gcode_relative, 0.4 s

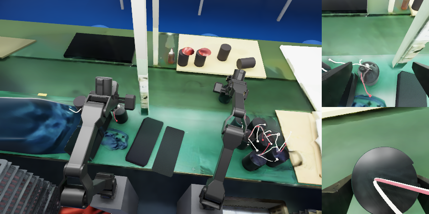R 606 -361 59, 58 -12 -80, -21 -98 -1, 71. L 348 218 261, 74 -2 -68, -2 -100 0, 86. Camera -126 -8 934, 55 4 -83, 10 -100 2

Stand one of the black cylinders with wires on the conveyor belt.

T1 G91 G1 X-14.0 Y2.0 Z11.9 A-0.1 B-0.2 C0.0 S86.0
